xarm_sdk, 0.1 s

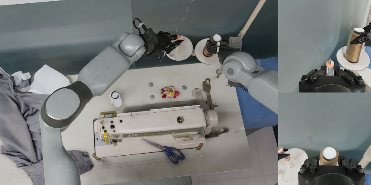R 664 -326 277, 70 -4 -71, -5 -100 1, 48. L 698 -197 254, 37 -76 -54, -90 -43 0, 19. Camera 121 35 1316, 32 -3 -95, -10 -99 0
right.set_servo_cartesian([663.5, -326.4, 276.6, 179.6, -44.4, -2.6])
right.set_gripper_position(461)
left.set_servo_cartesian([698.1, -197.4, 253.6, -179.5, -57.5, -64.7])
left.set_gripper_position(182)

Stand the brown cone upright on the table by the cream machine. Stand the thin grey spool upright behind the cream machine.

right.set_servo_cartesian([663.4, -326.3, 276.5, 179.6, -44.5, -2.6])
right.set_gripper_position(54)
left.set_servo_cartesian([698.8, -197.0, 253.4, -179.5, -57.4, -64.7])
left.set_gripper_position(0)
